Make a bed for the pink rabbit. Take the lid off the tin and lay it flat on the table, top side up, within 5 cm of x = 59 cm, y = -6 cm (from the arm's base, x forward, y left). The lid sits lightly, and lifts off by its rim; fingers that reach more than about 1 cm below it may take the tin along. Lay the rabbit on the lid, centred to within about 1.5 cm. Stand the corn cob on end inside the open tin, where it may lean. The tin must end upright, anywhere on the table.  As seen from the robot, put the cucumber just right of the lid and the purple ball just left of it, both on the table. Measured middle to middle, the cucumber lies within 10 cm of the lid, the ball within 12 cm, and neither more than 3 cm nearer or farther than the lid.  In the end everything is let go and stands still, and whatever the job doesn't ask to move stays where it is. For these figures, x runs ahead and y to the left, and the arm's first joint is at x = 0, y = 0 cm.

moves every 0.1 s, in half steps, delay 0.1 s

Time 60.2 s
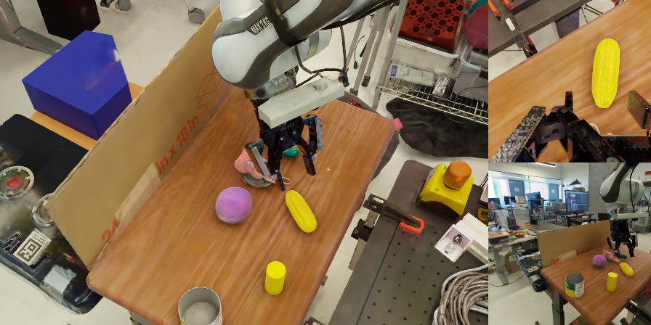C552 R526687391529585456413504450060e574551358

R498494474481516496500
R496494474481516498500
R496494472481516498500
R494492473481514498500
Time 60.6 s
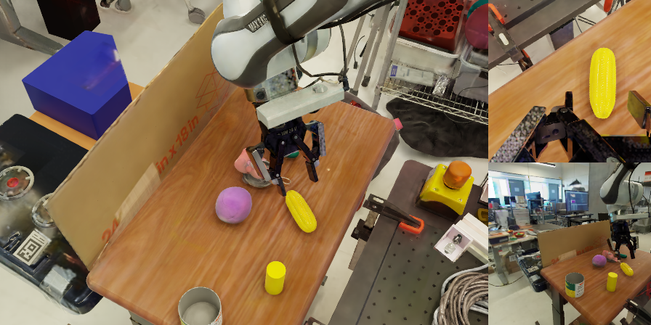C552 R527687388528582451411504455060e574552359

R495492475483512497500
R492490481485510499500
R491490486488508501500
R489488488490506502500
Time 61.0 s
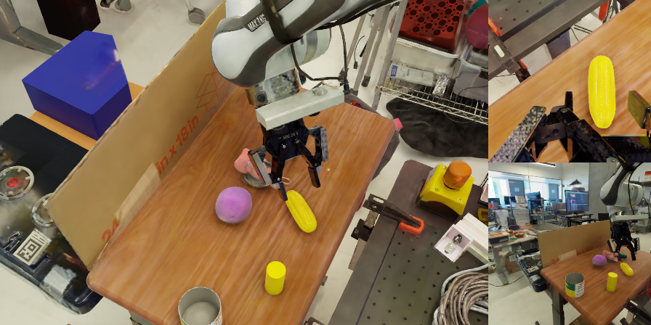C552 R528688386528580447409504458060e574553360

R490488490491506504500
R490488490491504504500
R492490491493504504500
R495494495495502503500
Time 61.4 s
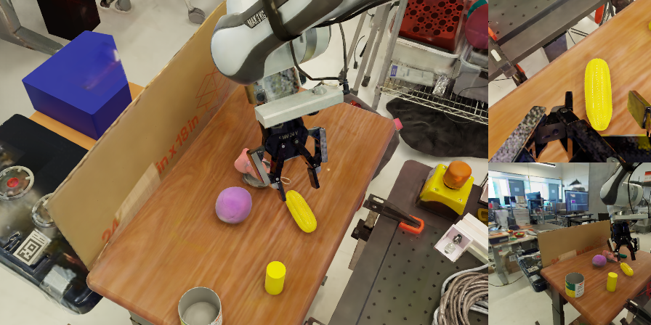C552 R527687385527579444408503460060e574554360

R497498497
hold
hold
hold
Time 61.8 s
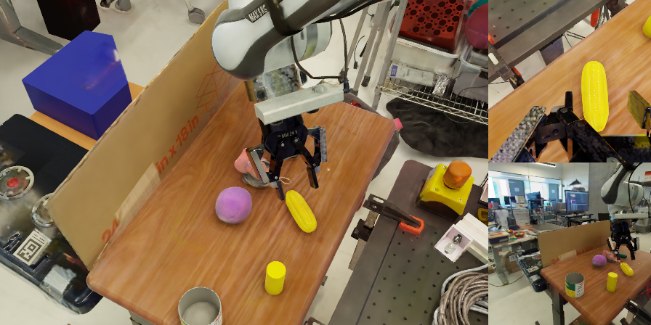C552 R526686384525578442408501461060e575554361

hold
hold
hold
R498516502
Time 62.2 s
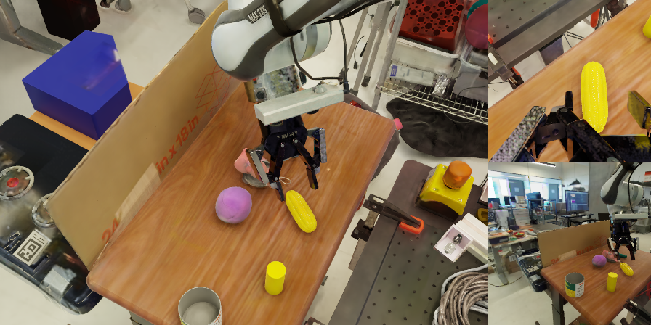C552 R526687384525578442408501461060e575554361

R497534503500502500500
R497546503
R497554505
R497552505
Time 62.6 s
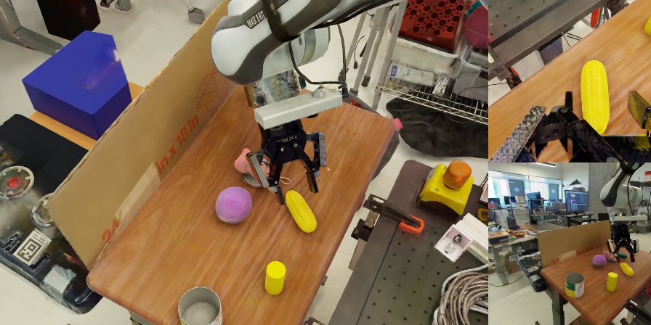C552 R526690384526577441408501461060e574556362

R499546506
R497530507
R495518507505502503500
R496510509505504503500
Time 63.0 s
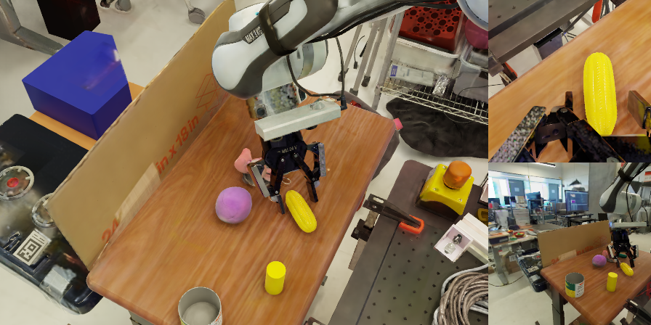C552 R527695383526576441408501461060e572559364

R496506509505502503500
R496506509
R497506507
R497506505504502501460
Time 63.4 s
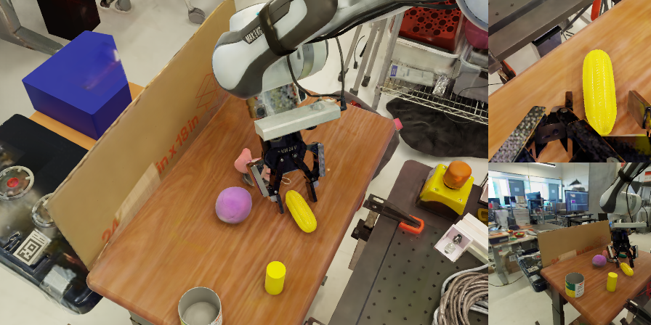C552 R526696384525577441408501462060e572560364

R500504502502502500460
R502502500502500500460
R504502499502500500460
R503502497502500500463
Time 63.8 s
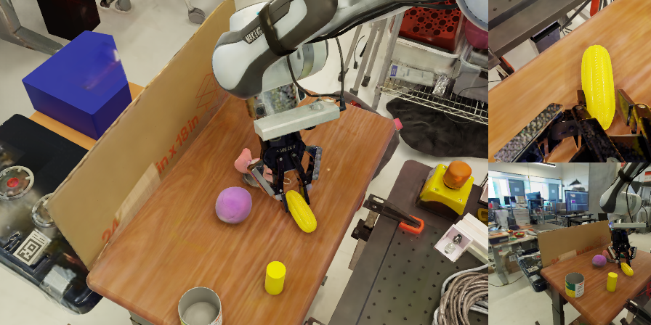C552 R526696384524578442407500462033e572560364

R503502497502500498471
R503502497502500498473
R503502497502500498473
R503502497502500498473
R503502497
R503502497
R503502497
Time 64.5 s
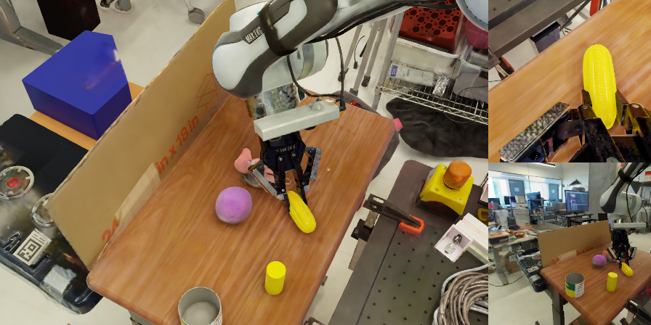C552 R526696384524578442407501462028e572560364

R503502497
R509488494
R512474491
R511456494
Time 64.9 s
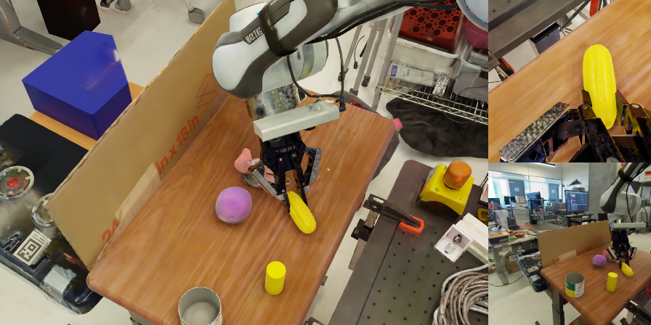C552 R526696384524578442407501463028e572559364

R506440501
R500424508
R496412511
R501426506
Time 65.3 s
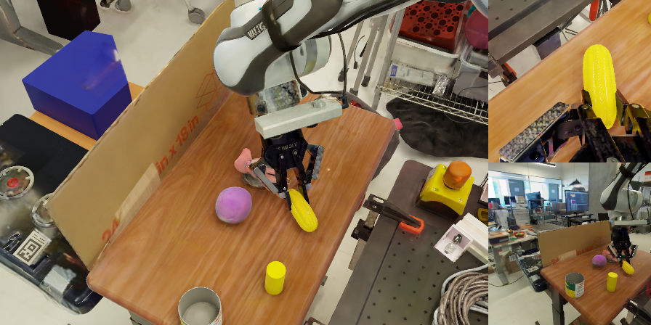C552 R526692384524578443407501463028e573556362

R505442503
R510460500
R510470500
R510474500
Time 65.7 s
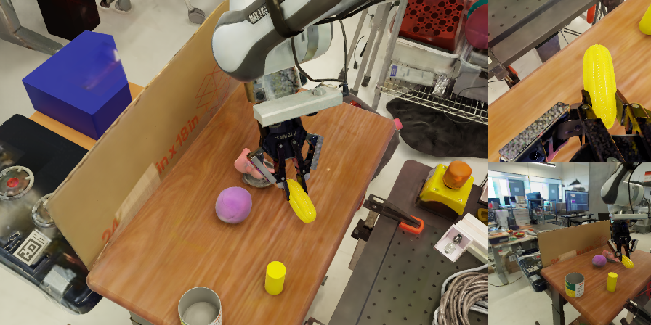C552 R525687384523579443407501463028e575553361

R508474500
R507476503
R503480505
R501488504
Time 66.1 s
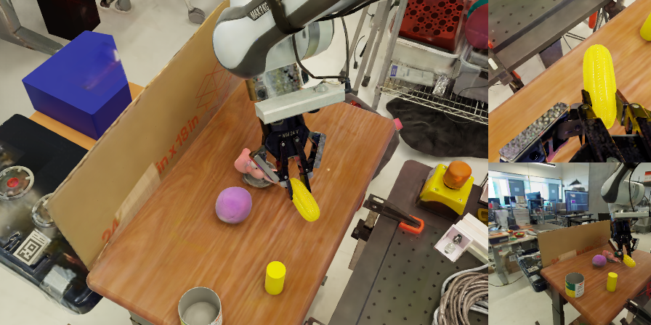C552 R526685384524578442407501463028e575552360

R499496504
hold
R498504502
R496506501
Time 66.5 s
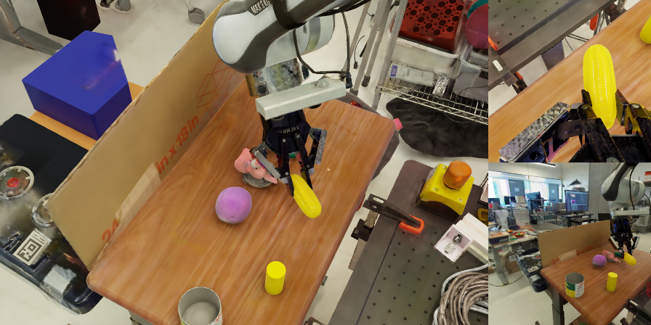C552 R527683384525578442407502462028e576551360

R496506501
R496506501
R496506501
R496506501
R496504501
R496504501
R497504503
R498502502
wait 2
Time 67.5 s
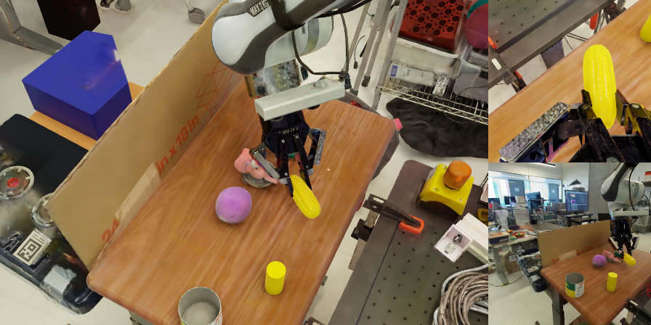C552 R526684384525578442408502462028e576552360

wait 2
R491466488507504505490
R483434477516506507490
R466424458529510512490
R458424439541512518490
R459440423547514521490
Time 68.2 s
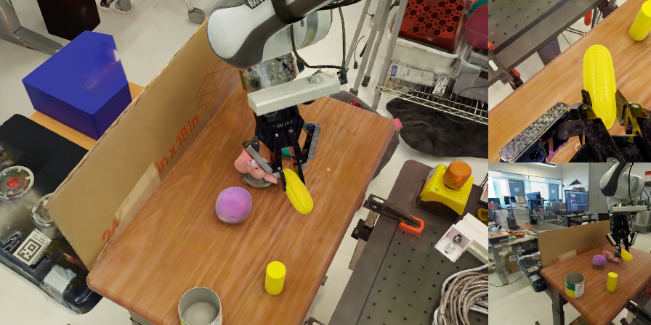C552 R520677383521584450406503465027e578546354

R467454413549516520490
R475468413549518518490
R480474418549518518490
R482476426551516518490
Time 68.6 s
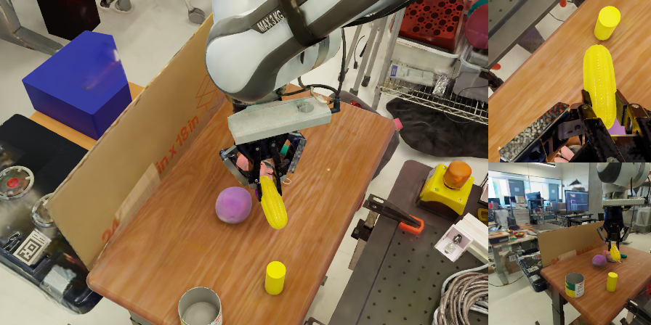C552 R511673373512594468404503471028e581536343

R481476430553516517490
R479474431552516515490
R477472429550516516490
R475472432550516516490
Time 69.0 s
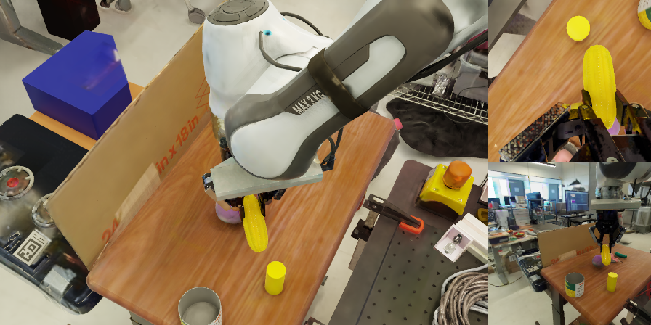C552 R504671364505600493402504479028e585530332

R474472436548516516490
R472474436548514514490
R470474437546514515490
R468474435546514513490
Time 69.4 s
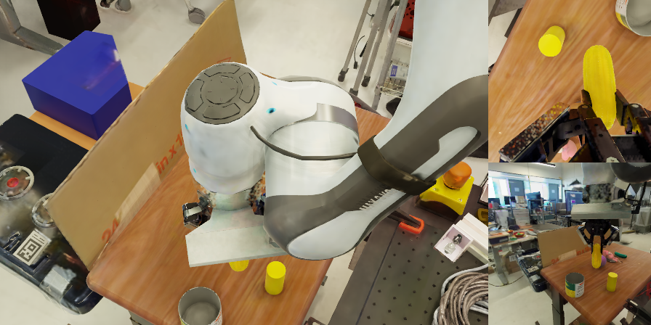C552 R497668353501597524401504489028e585528323

R466474438545514511490
R477480460530510508490
R472484465530510506490
R474492473527510502490
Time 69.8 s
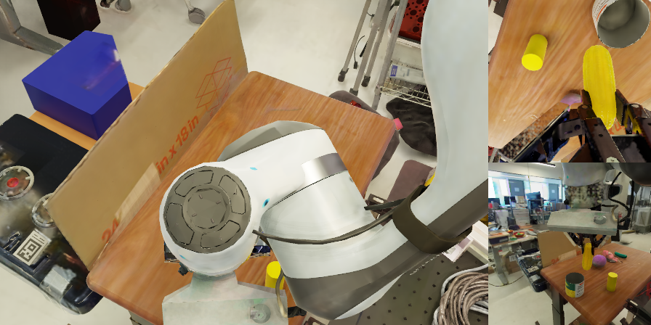C552 R492665344498591542400500495028e583528316

R472498473529508500490
R478502476520504500490
R481510478516504501490
R484514483514504499490
